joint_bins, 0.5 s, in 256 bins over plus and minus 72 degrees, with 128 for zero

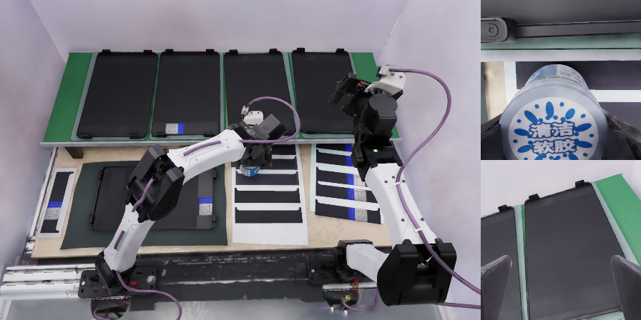R joints -1 63 50 10 10 14, 395 -334 305, 98 -20 -7, -21 -95 -22, 90. L joints -54 126 105 -47 -24 -48, 328 -68 63, 51 -4 -86, -2 -100 3, 66. Camera -180 19 963, 49 -6 -87, -6 -100 3

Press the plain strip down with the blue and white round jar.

128 128 128 128 128 128 255 128 131 128 128 128 129 86
